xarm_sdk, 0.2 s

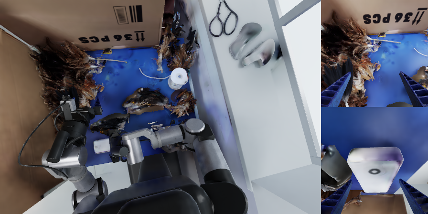R 197 189 30, 2 48 -88, -100 4 0, 100. L 439 213 194, 81 -15 -56, -16 -99 2, 103. Camera 283 -43 919, 7 -10 -99, -20 -98 8
right.set_servo_cartesian([197.1, 189.2, 30.1, 179.9, 28.4, -92.4])
right.set_gripper_position(820)
left.set_servo_cartesian([439.5, 213.0, 194.0, 177.6, -55.8, -7.4])
left.set_gripper_position(850)

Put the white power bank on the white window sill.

right.set_servo_cartesian([199.0, 189.6, 25.7, 180.2, 28.2, -92.1])
right.set_gripper_position(822)
left.set_servo_cartesian([439.5, 213.3, 194.0, 177.5, -55.9, -7.2])
